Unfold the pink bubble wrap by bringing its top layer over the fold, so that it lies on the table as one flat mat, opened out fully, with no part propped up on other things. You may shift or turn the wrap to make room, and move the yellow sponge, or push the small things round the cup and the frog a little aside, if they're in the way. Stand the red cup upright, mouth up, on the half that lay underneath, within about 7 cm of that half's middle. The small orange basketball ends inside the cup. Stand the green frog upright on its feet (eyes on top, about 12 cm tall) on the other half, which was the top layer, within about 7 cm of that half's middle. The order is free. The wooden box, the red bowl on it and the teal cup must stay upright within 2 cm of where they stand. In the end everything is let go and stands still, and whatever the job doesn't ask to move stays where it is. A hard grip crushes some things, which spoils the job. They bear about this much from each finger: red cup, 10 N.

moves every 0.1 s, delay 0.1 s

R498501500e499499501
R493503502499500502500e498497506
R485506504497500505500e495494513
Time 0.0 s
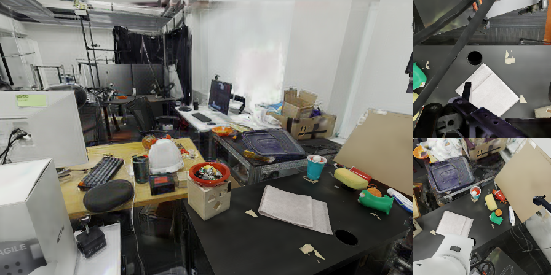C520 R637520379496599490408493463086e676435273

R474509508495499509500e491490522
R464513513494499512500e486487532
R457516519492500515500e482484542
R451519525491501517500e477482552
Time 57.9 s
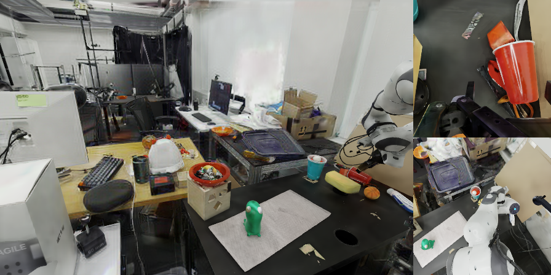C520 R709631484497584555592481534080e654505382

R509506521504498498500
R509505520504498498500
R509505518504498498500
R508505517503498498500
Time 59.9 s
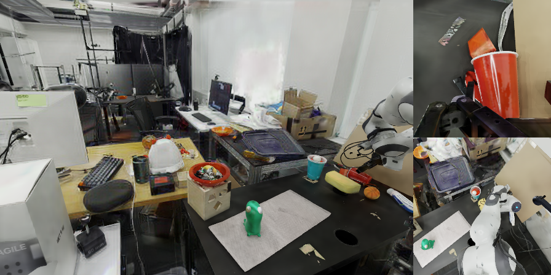C520 R715634492498580560590475537080e659517382

hold
hold
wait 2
R497507505
R495515510
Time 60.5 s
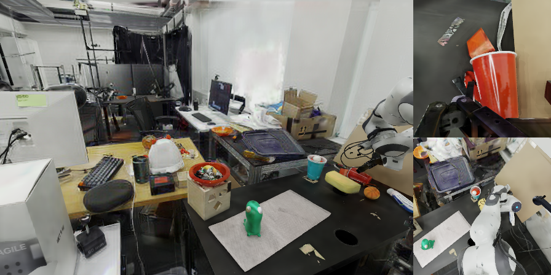C520 R715634492498580560590476536080e659518382

R495515510
R495520511
R498521512
R500520513
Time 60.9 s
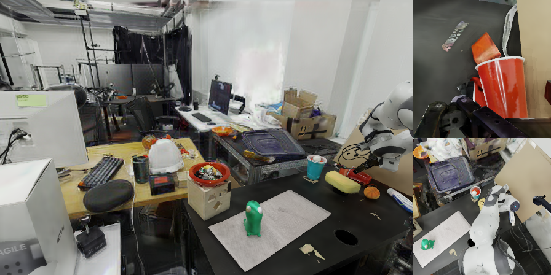C520 R712638495497580560591478535080e659522381

R502516511
R504514509
R505512508e517522493
R505511508e517521493
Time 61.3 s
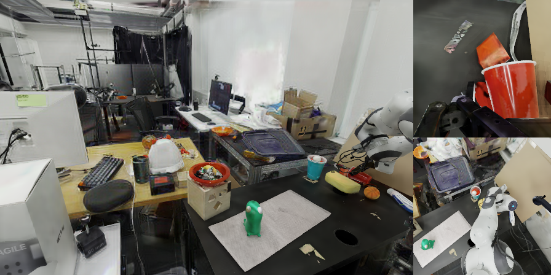C520 R711642496497581559590478536080e661528380

R505509507
R505508507
R505509506
R504509506
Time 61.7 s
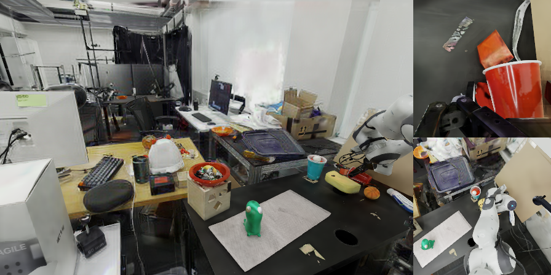C520 R711645497497581559590477536080e663532379

R504507505
R504504504
R505502504
R505500503
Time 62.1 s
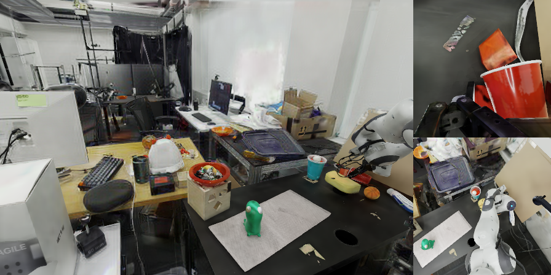C520 R710646498497581559590477536080e664534378

R506500503
R504501502
R503501501
hold
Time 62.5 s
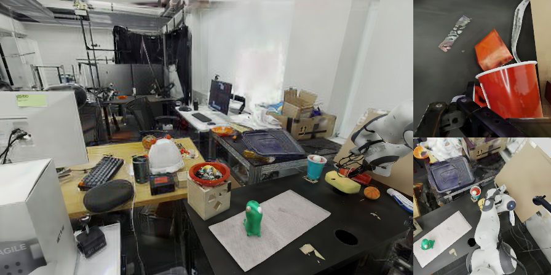C520 R712646498498580559590476536080e665535377

hold
hold
hold
hold
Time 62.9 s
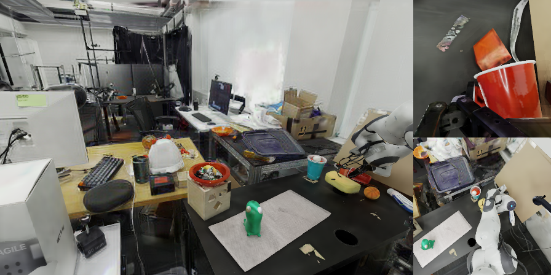C520 R712646499498580560590476536080e665536377

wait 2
R498501496499500501500
R497502493499499502500
R497503489498499503500
R497503486497498504500
R496501485497497504500
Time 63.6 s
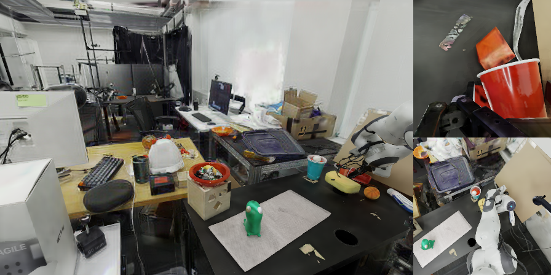C520 R711648497498581559591477535080e665536377

R495499484497495505500
R494499483496494506500
R493498482496494506500
R491496482496494506500e505468508
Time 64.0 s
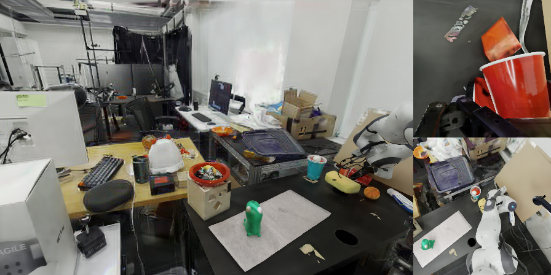C520 R711649495494582557590480538080e665534378

R489495483496493505500e504467508
R486494483496492505500
R486494483496492504500
R484495483495492504500
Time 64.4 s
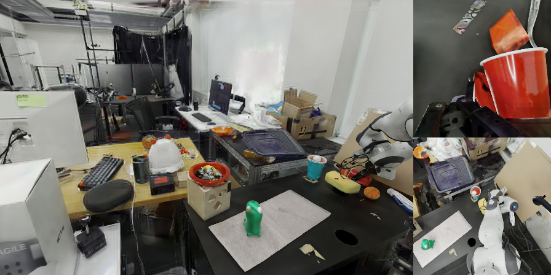C520 R710650492490583554589484542080e666530379

R484495483495492503500
R486495484496493503500
R486495484496493503500
R486495483496493503500
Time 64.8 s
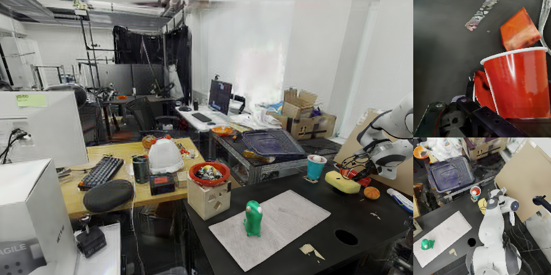C520 R707650490486585551587486546080e666527379

R486495484496494503500
R488495486496495502500
R490494488497495502500
R492494489498496502500e500481503
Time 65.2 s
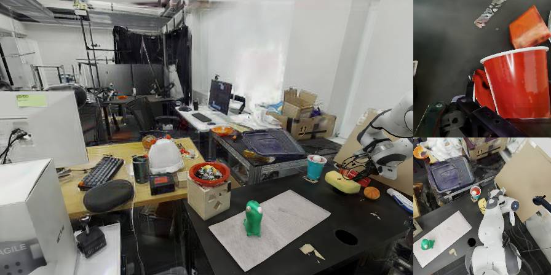C520 R706650489485586549587487549080e666526380

R493494490498497502500
R494494490498497502500
R496493491499498502500
R497495491499498502500
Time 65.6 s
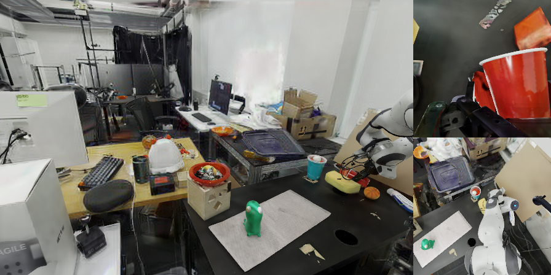C520 R704649489484586549586488550080e665524380

R498499490498498502500
R500503490
R501505491
R502505494
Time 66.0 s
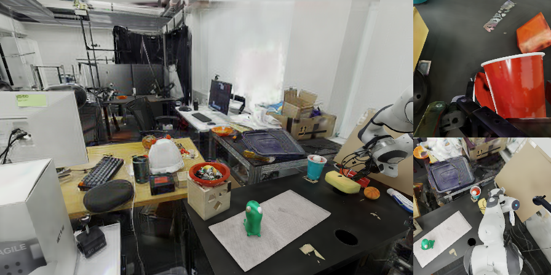C520 R704648486482586547585490552080e665521381

R501504498
R501501501
R501500503
R501500503
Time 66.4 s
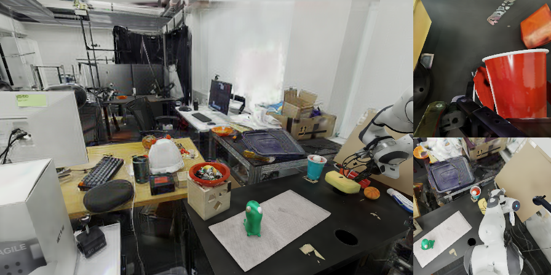C520 R704649485481587547585490552080e666521381

R501500503
R501500503
R501500503
R501500503
R501500503
R501501502
R501501501
R501502500
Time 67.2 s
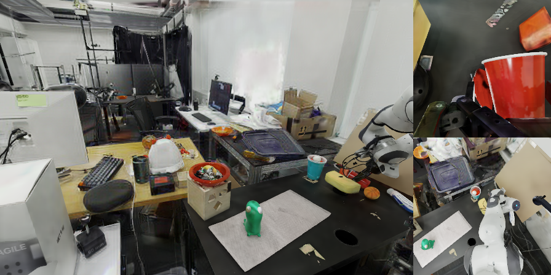C520 R704648486481586547585490552080e666521381

R500502500
R500502500
R504503497499499499500
R508504495498497498500
R512505492497496497500
R514505491496495497500
R515505490496495496500
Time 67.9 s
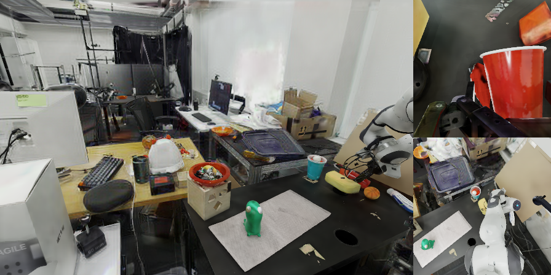C520 R706649484482588545583490555080e667521380

R515505491495494496500
R510504495496496497486
R505504498497498497486
R500504504496499496489
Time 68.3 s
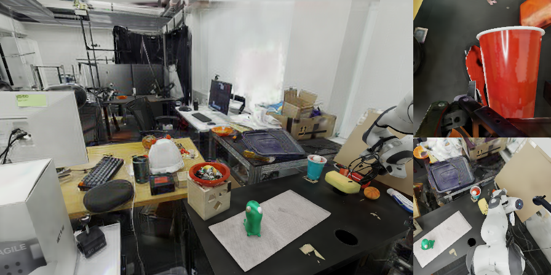C520 R710650482482590541580489559067e667522380

R496505507495499495500
R494506510493499493500
R492506512493499492500
R491506513493499493500e494521496
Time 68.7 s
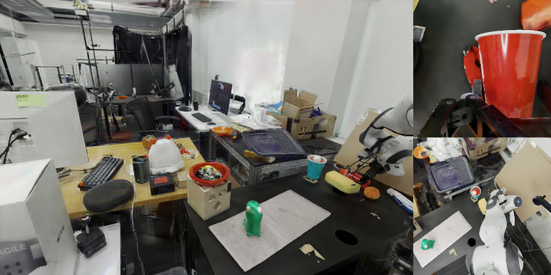C520 R709650484486592536579489561066e666525380

R490506513495499494500e498521496
R492504513497500496500
R494503512499501497500
R496502511
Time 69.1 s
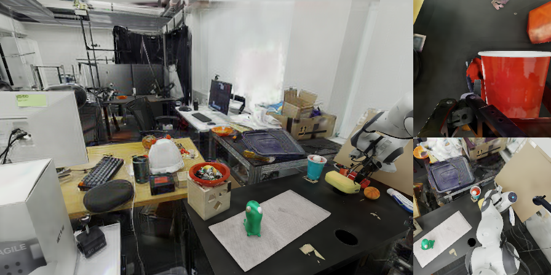C520 R705652487489594531577488562066e665529379

R497501510
R496501510499501498500
R496501510
R496501508
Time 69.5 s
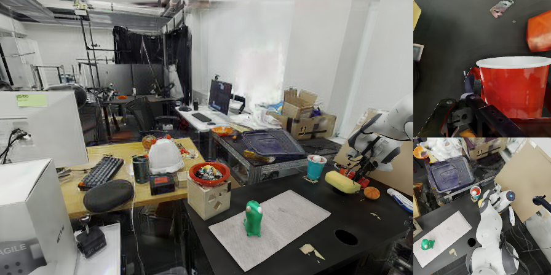C520 R705652489491595531578488562066e665531378

R497501506
R498501503
R499501502
hold
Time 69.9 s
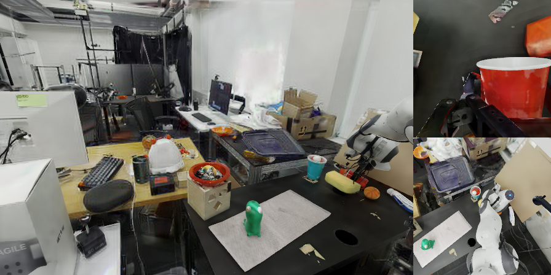C520 R704652490491595531578487562066e666533378

hold
hold
hold
hold
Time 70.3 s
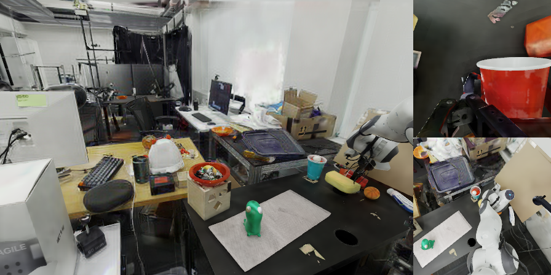C520 R704652490491595531578487562066e666534378

hold
hold
hold
hold
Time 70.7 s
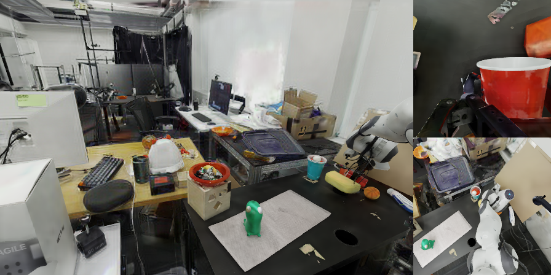C520 R704652490491595531578487562066e666534377

hold
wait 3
R499499501
R497498503
R495495504
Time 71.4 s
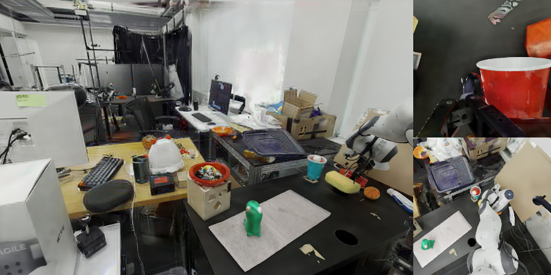C520 R704652490491595531578487561066e665534378

R494492505
R495489505
R496486505
R497482504501500502500
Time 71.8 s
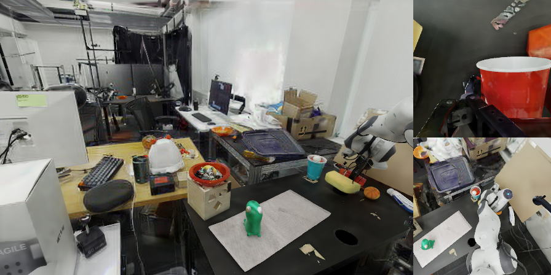C520 R702651491492595530578487562066e665533378

R497479503502500503500e499471508
R497477502506500506500e502462509
R495475501509499508500
R493474500515498512500
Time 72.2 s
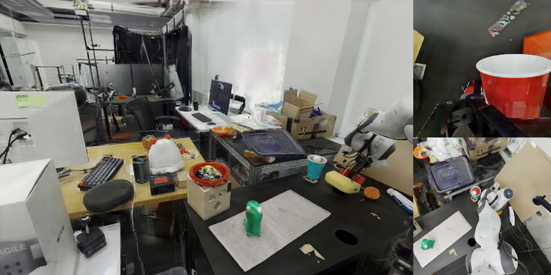C520 R702647493488593535579487560066e666529379

R491473499519497515500
R488470497522497517500
R486467495522498518500
R483464494522499518500
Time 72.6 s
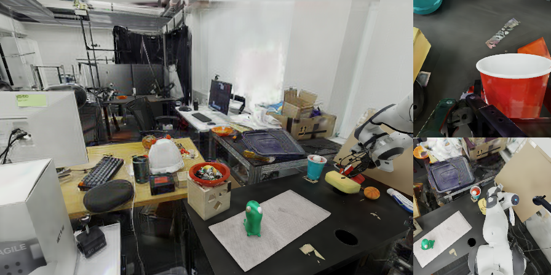C520 R700644493474583550580489559066e672522379

R481462493522499517500
R473458488516498513500
R469454483510498509500
R465450478504498506500
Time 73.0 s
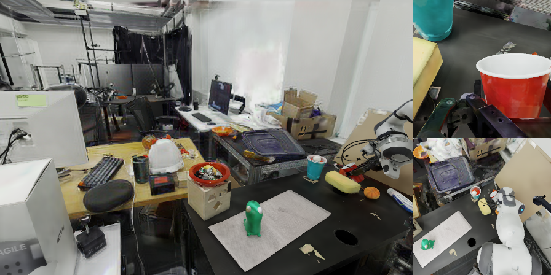C520 R698637492464569563582491557066e679512378

R461447475501498504500
R468457478501498503500
R478468481
R487479484
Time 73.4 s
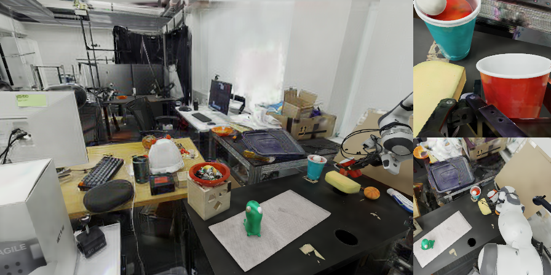C520 R690628489460567563582495557066e680501378

R491486487
R493489491
R494491493
R496494494
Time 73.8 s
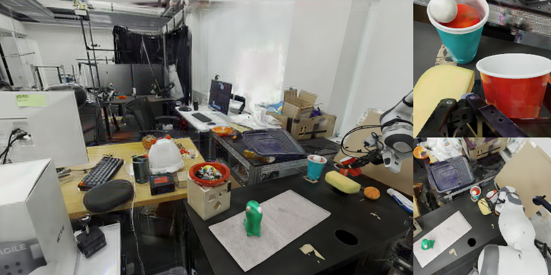C520 R688625487460566563582494558066e680496377

R498498495
R500501497
R501503499
R501503501
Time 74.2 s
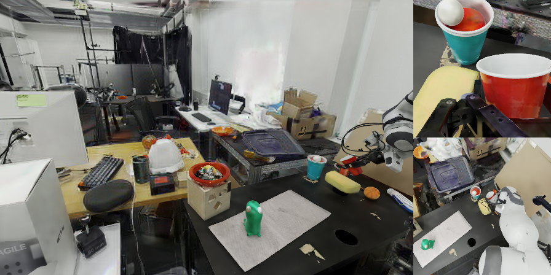C520 R688623485459566563581494558066e681494376

R501503502
R501502502
R501502502
R501502502
R501502502
R501502502
R501502502
R493492498500501501500
R484481494501502503500
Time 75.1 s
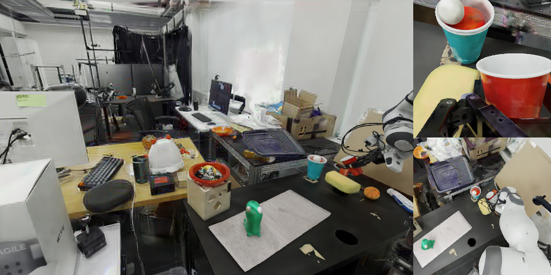C520 R688624485460566563581494558066e681493376

R476471489501503505500
R472463483501503505500
R469460477501501506500
R468460473501499506500
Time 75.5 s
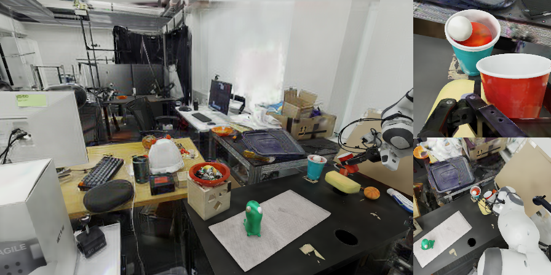C520 R680617485459563566584497555066e680487375

R465466469502496505500
R462472467502493505500
R458480466503489506500
R456485466503487506500
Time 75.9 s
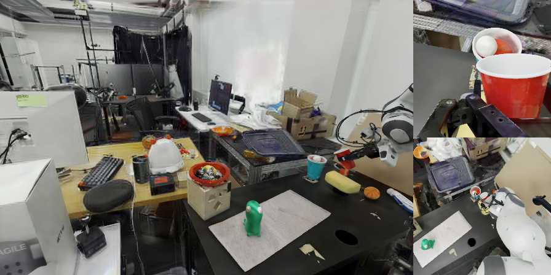C520 R669611478454560565581499558066e679479372

R457489467503486506500
R457491467503485505500
R457492468503483505500
R456492468503483505500
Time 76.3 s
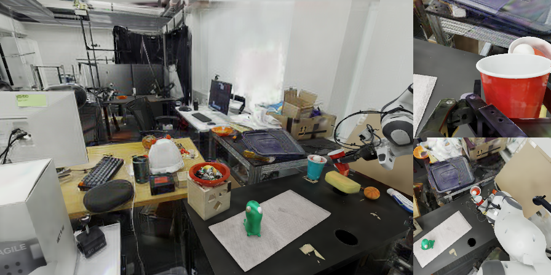C520 R657610471444557560573500568066e678476371

R456492468503482505500
R456493468503482505500
R456494468502482504500
R457495468502483504500
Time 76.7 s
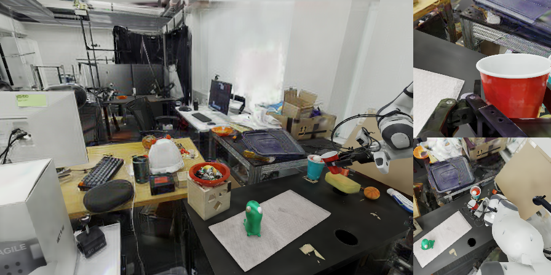C520 R644610464433552553562500578066e677475371

R456497468502483505500
R456499468502483505500
R456502468501483505500
R457506468501483505500
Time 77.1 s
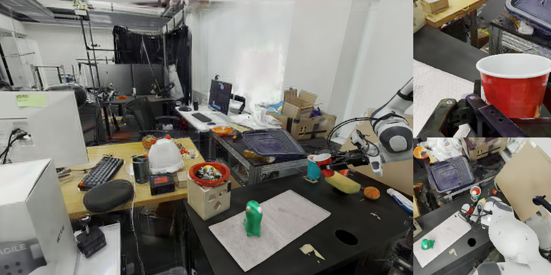C520 R631610457425549544551500586066e676476372

R457509469501483506500
R457512470501483507500
R458514470501483507500
R459516472501484507500e489521511
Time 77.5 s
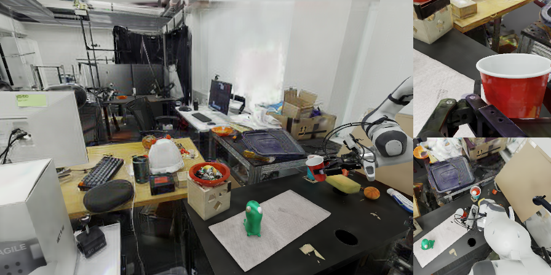C520 R619613449417544534538501592066e674478374

R460517474501484507500e488524512
R460518476501484507500
R461520476501484506500
R462520476500484506500
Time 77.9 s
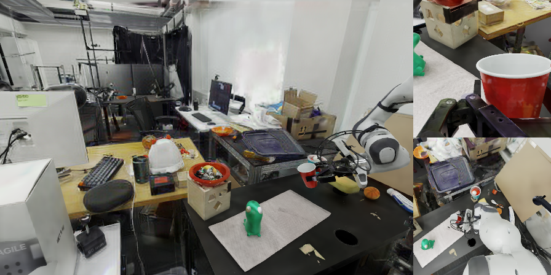C520 R606617442411539524526501597066e671484376

R462520476500484507500
R462520476500484507500
R463521477501484507500
R463523477501484507500
